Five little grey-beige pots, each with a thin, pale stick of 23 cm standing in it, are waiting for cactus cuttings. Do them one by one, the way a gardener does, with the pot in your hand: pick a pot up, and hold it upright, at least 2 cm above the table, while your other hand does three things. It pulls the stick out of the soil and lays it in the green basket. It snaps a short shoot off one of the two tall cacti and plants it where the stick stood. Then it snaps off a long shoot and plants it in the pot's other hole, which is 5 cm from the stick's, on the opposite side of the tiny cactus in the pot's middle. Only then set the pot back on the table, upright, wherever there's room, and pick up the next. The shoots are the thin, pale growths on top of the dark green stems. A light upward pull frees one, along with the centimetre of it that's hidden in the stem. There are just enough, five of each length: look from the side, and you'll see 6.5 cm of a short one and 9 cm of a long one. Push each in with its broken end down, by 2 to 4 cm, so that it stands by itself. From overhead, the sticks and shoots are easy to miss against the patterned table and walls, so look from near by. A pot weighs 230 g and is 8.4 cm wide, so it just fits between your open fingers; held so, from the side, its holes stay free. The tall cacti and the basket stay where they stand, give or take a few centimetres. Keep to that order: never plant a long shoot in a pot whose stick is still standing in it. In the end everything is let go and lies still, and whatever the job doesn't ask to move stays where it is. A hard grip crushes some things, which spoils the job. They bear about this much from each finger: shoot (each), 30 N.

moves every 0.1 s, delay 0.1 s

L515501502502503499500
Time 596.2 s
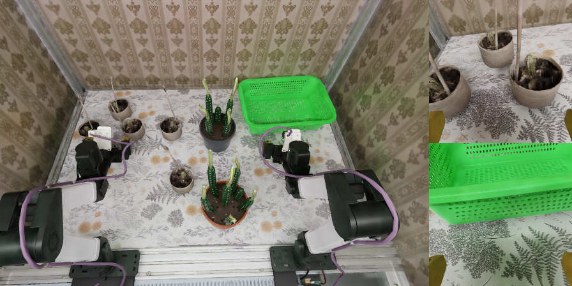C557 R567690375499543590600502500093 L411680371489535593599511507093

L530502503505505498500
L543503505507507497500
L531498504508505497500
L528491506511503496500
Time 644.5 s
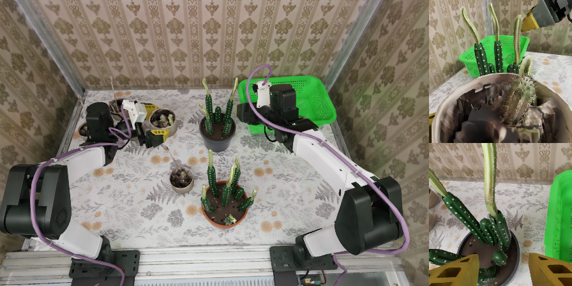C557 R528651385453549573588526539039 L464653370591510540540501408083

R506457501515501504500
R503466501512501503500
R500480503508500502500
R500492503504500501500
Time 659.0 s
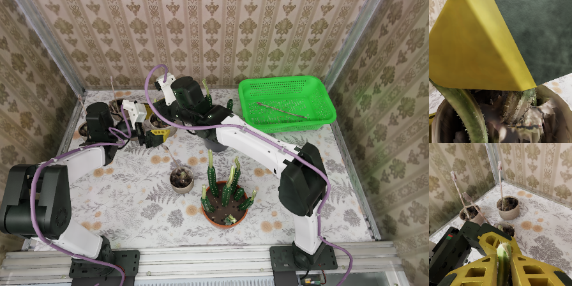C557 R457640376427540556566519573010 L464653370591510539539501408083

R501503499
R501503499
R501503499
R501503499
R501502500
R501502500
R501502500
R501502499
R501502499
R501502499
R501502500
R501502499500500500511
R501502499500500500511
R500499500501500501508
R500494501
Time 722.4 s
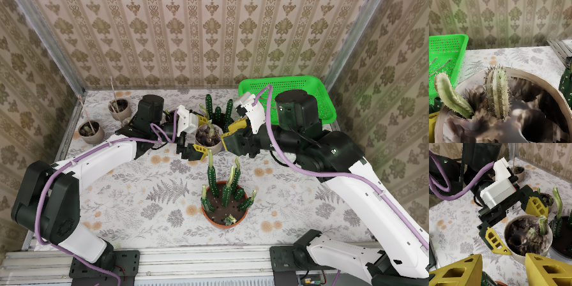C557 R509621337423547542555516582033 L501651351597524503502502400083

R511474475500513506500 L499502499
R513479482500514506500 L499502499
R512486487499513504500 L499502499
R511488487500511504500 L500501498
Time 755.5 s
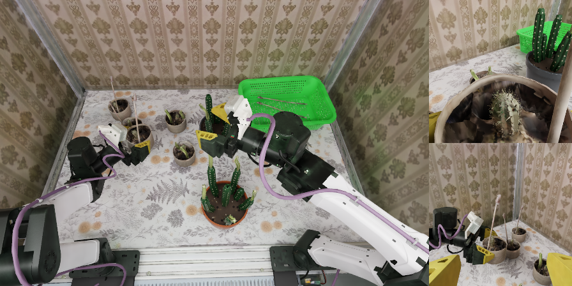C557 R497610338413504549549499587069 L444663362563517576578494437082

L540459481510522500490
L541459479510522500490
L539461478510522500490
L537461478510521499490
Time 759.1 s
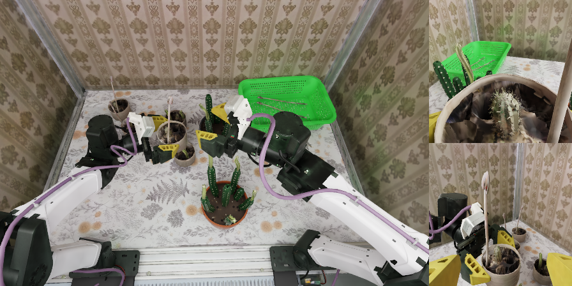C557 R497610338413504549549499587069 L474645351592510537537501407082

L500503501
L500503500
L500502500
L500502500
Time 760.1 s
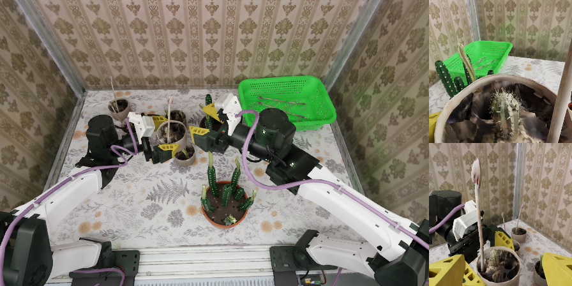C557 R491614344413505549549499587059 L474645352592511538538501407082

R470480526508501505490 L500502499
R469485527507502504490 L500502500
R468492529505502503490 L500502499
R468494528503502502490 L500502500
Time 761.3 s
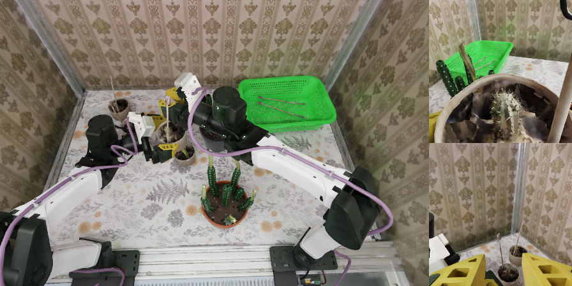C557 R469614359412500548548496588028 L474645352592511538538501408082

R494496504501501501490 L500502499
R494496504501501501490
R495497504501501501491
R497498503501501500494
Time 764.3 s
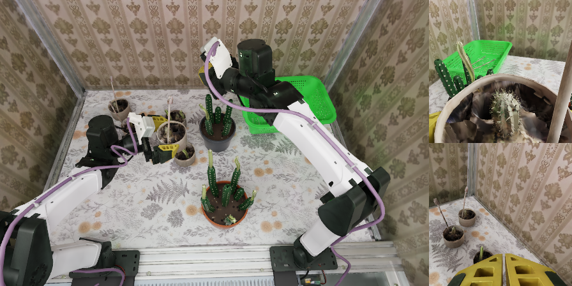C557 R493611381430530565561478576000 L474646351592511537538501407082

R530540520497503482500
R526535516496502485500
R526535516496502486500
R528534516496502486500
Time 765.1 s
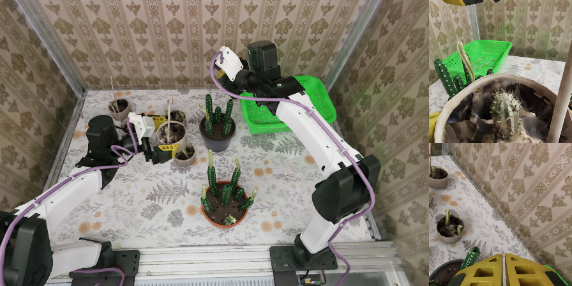C557 R507627394443546568557463573000 L474646351592511537538501407082

R532534518495502488500
R527529513495502490500
R527531513494501490500
R527531514494501491500
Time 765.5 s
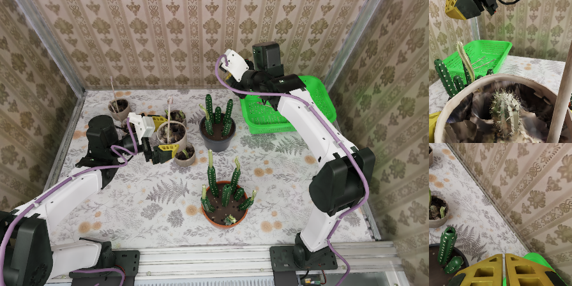C557 R514634400449551569555458572000 L474646351592511537538501407082

R532534517494502490500
R527530512493502492500
R527532510493502492500
R528532510493502492500
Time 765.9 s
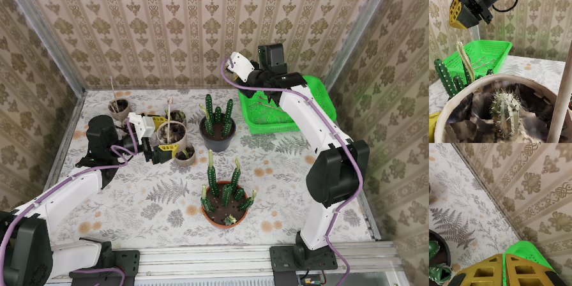C557 R522641407455556569553454572000 L474646351592511537538501407082

R533535513493502491500
R528531510493502492500
R529533509493502491500
R529534508493502491500
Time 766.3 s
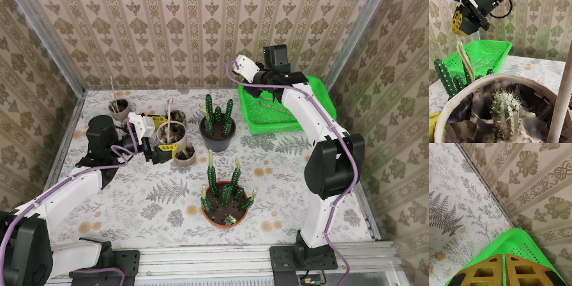C557 R529648413460560569551452571000 L474646351592511537538501407082

R533537510493503490500
R529533507493503492500
R530534507493503492500
R530533507493503491500
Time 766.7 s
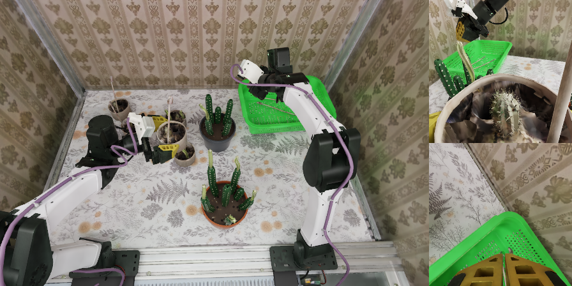C557 R537656417467565569549449571000 L474646351592511537538501407082

R534536509493503490500
R529532506493503492500
R531534505492502492500
R532535505492502492500
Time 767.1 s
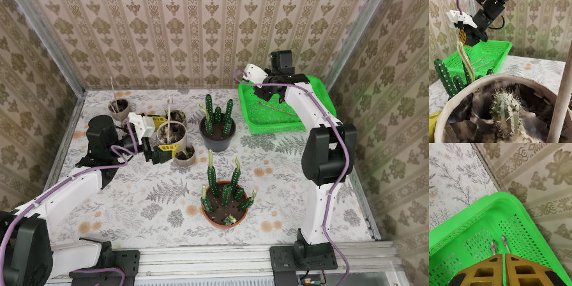C557 R544664422474569568546447571000 L474646351592511537538501407082

R535538507492503491500
R529535502491503492500
R529536502491502492500
R530536503491502492500
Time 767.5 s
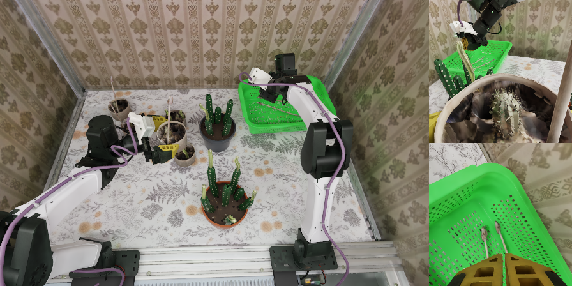C557 R552672426481572567543445571000 L474646351592511537538501407082

R535539505490502492500
R530536500490503493500
R524540496490502495500
R517540492490501496500
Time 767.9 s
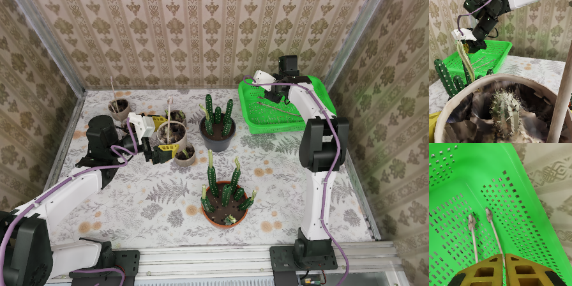C557 R560679431488574566541443572000 L474646351592511537538501407082

R514539493491501497500
R514537494492501498500
R512534494494502499500
R510529494495502499500
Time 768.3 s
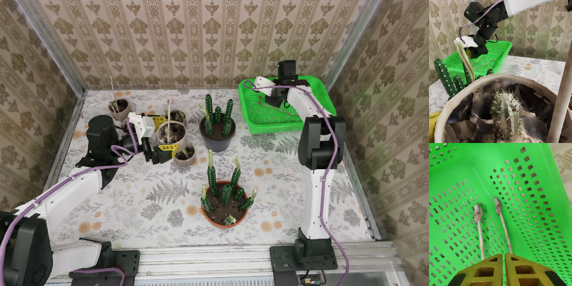C557 R562687431490578562539445574000 L474646351592511537538501407082

R508528494496501500500
R507532491495501500500
R507535490493501500500
R507535489493501500500
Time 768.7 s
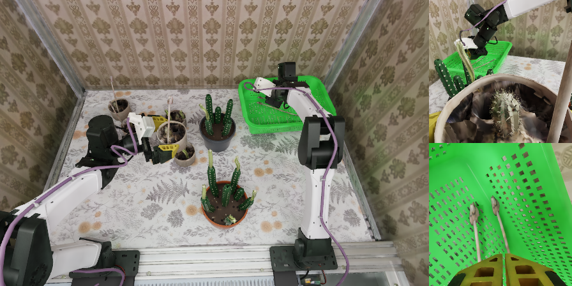C557 R562688432490576564539444573000 L474646351592511537538501407082

R507533490493501500500
R507531489494501500500
R507528489494501500500
R507527489494502500500
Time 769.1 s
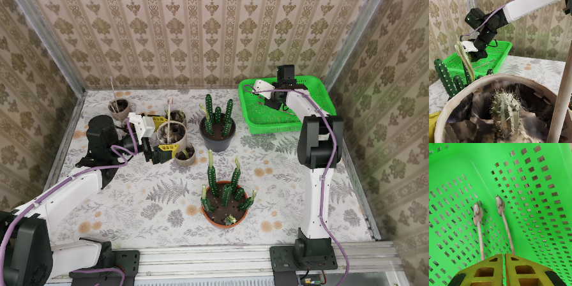C557 R562691432490576564538444573000 L474646351592511537538501407082

R507524489494502501500
R507524489493502501500
R507525488493501501500
R506525488493501501500
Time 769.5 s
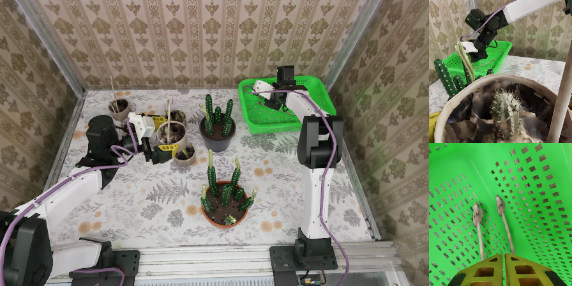C557 R562692433491576564538443573000 L474646351592511537538500407082

R506522489493501501500
R504515492495501500500
R501506495
R499502496
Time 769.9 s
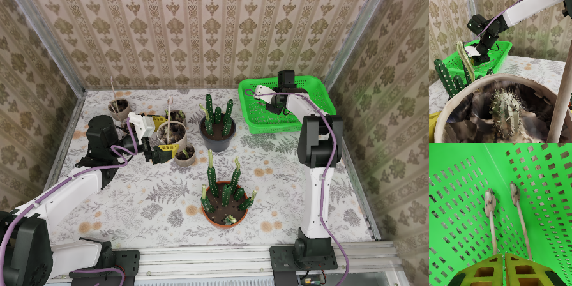C557 R564697431492579561539447575000 L474646351592511537538500407082

R499500497
R499500497
R499500497
R499499498
R499499498
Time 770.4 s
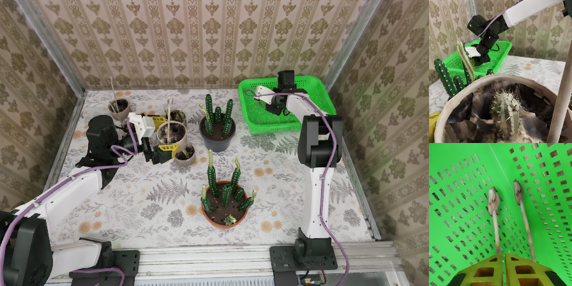C557 R565698430492580560539447576000 L474646351592511537538500407082

R498498499
R499497500
R499497500
R499497501
R499497501
R500476497
R500454494
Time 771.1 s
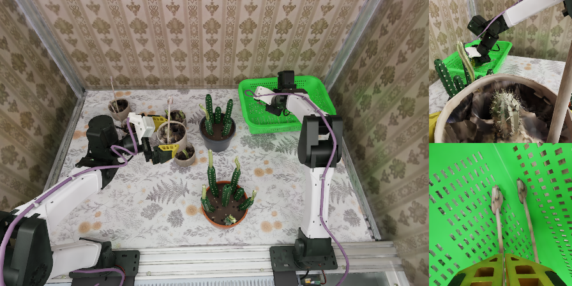C557 R565699429492581559539449576000 L474646351592511537538500407082

R499432492502500501514
R499429498505500501505
R498413499508500501500
R486418485508501505500
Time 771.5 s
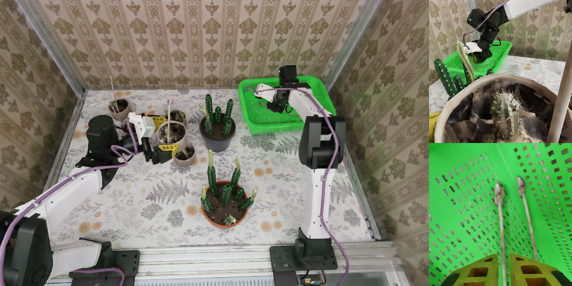C557 R565691426492583555539452578004 L474646351592511537538500407082

R475424470507502509507
R465430458506502512509
R455436454506501515508
R451442455506500518508
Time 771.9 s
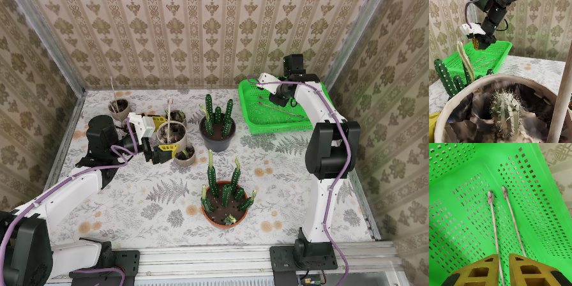C557 R560672418489580559545451575007 L474646351592511537538500407082

R452447455505500519506
R453447455506500521509
R453446455508500523507
R452445453509498525510
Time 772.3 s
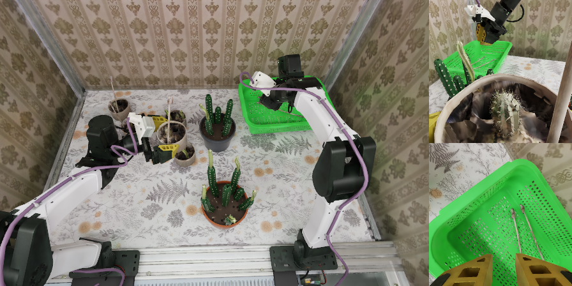C557 R548660402479577560553457573018 L474646351592511537538500407082

R452442456512497527507
R451439459514496529510
R451437460515496531507
R450435460514495532510
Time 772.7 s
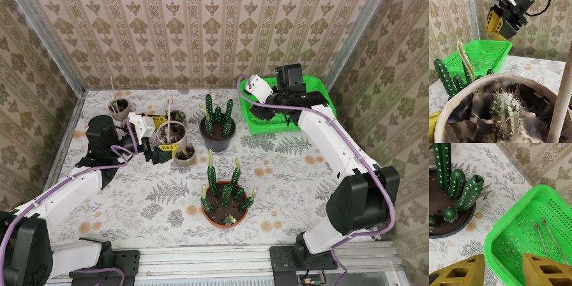C557 R537650387465570562560465572029 L474646351592511537538500407082

R451432460514494533507
R452430460513493533510
R454430459512493533507
R454431456511491533511
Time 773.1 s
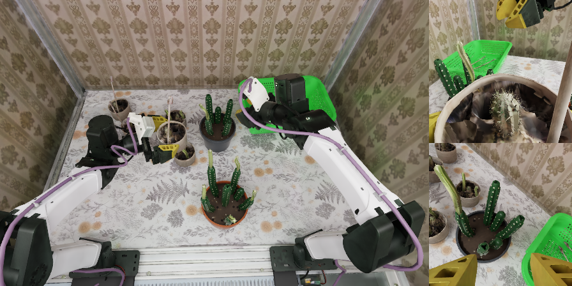C557 R523635371445552565566480572043 L474646351592511537538500407082

R455433454511490533508
R460442456511489529512
R465448460511488525509
R470454465511489522500
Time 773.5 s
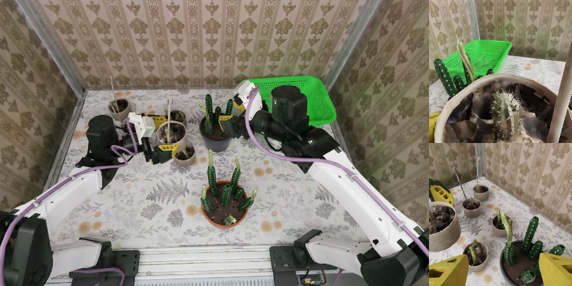C557 R510624356429534561563494577058 L474646351592511537538500407082

R478460473510491518500
R481463475511492516509
R484464477511493515509
R485465477511493514505
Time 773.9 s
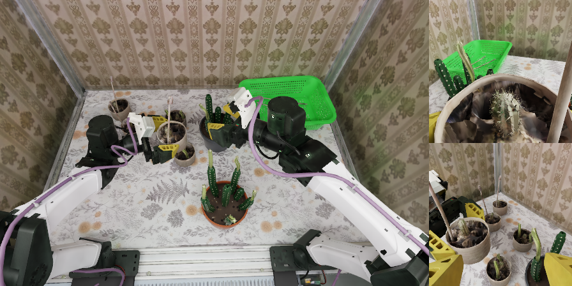C557 R503620348421524556558500582067 L474646351592511537538500407082

R489466480511494513500
R492466483511495512500
R494468485511496511500
R494469486510496510500
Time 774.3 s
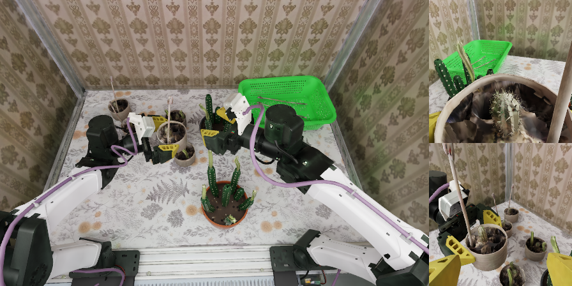C557 R499618343417518552553502585069 L474646351592511537538500407082

R495470486510497510500
R496470486510497509500
R496471486510497509500
R499471490509498509500
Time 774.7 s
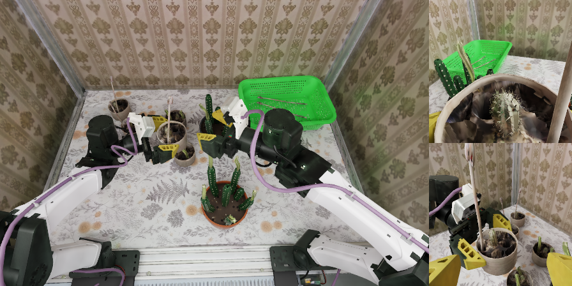C557 R497617340414514549550502587069 L474646351592511537538500407082

R501473493509499508500
R502474494508499508500
R502474494508499507500
R502475494508499507500
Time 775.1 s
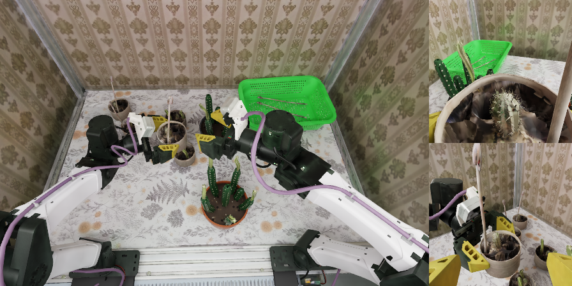C557 R496617340414513549549502587069 L474646351592511537538500407082

R502475494508499507500
R502477495508499506500
R501483496506499505500
R499492498503500502500
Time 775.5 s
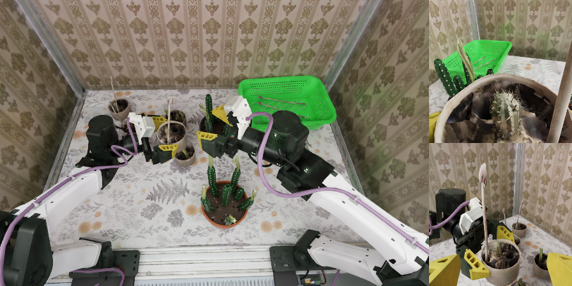C557 R497612339413506549549500587069 L474646351592511537538500407082

R498498499
hold
R500502502
R501502502
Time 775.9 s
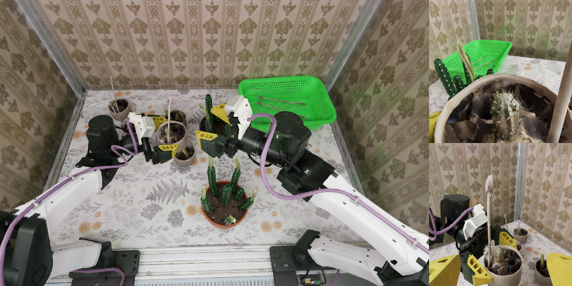C557 R496610338412503548548499588069 L474646351592511537538500407082

R501502502
R501502502
R501502502
R501502502
R501502502
R500501501
R486498506500501503495
R473495511501503506495
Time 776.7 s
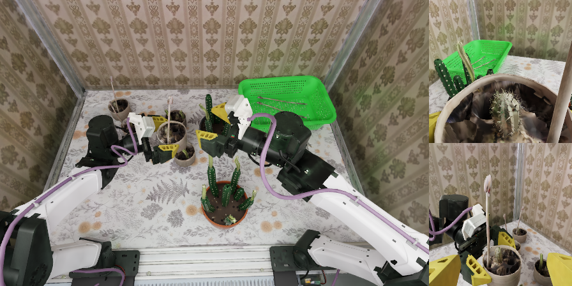C557 R497610338413503549549499587068 L474646351592511537538500407082

R469493513501502507490
R465491514502502508490
R464482513504502509490
R466476509505501510490
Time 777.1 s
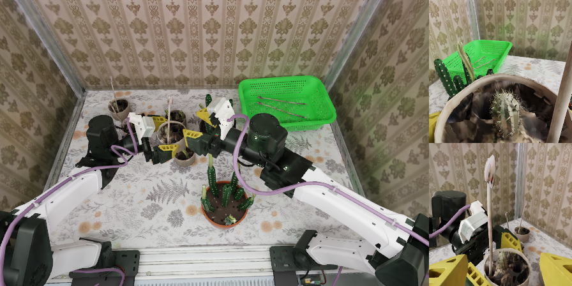C557 R488615340413505550550501587057 L474646351592511537538500407082

R470477511504501508490
R474480513502500507490
R477482512501500505490
R480487508500498504490
